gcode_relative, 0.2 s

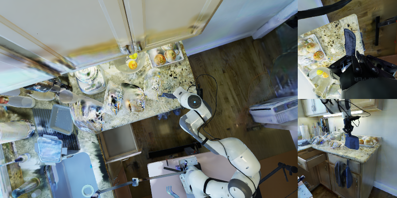R 607 -8 218, 14 -1 -99, -97 18 -14, 12. Camera 549 229 1424, 8 -2 -100, -21 -98 0

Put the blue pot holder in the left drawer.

G91 G1 X-12.7 Y22.6 Z33.3 A-0.2 B0.9 C1.7 S0.1
